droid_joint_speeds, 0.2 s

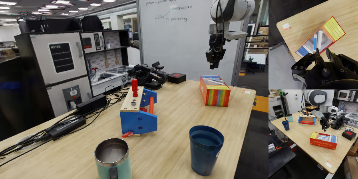R joints -36 28 3 -119 -5 147 -10, 491 -324 182, -1 -1 -100, 36 93 -2, 32. Camera 310 562 386, 61 -70 -36, -77 -64 -6

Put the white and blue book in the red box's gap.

[0.02, 0.00, -0.02, -0.01, 0.06, 0.02, -0.06, 0.64]
